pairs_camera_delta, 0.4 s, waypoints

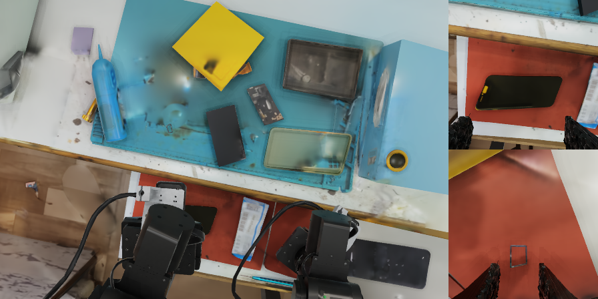R 147 174 822, 5 -10 99, 79 61 2, 31. L -87 119 709, 5 -27 96, 100 8 -3, 68. Camera 831, -5 12 -99

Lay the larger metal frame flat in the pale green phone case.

R: position x=+0 y=-2 z=+15 rotation rx=+0.9 ry=-0.3 rz=-0.6 grip=-1 | L: position x=+0 y=+0 z=+0 grip=+1
